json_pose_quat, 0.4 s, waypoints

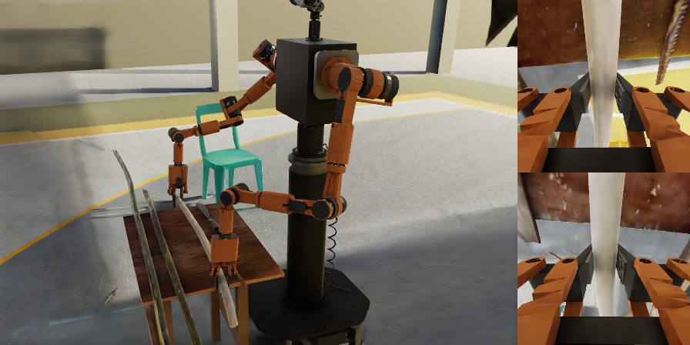R 429 -508 10, 7 0 -100, 99 8 7, 24. L 423 238 12, 8 -1 -100, -99 7 -8, 26. Base. Camera 768 1538 911, -32 -88 -34, -94 34 0
{"right": {"position": [0.429, -0.508, 0.010], "rotation": [0.026, 0.679, 0.734, 0.026], "gripper": 0.024}, "left": {"position": [0.423, 0.238, 0.012], "rotation": [0.028, -0.681, 0.731, -0.031], "gripper": 0.026}, "base": [0.000, 0.000, 0.000]}

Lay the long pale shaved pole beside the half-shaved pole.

{"right": {"position": [0.469, -0.508, 0.007], "rotation": [0.026, 0.680, 0.732, 0.027], "gripper": 0.000}, "left": {"position": [0.466, 0.238, 0.008], "rotation": [0.029, -0.680, 0.732, -0.032], "gripper": 0.000}}
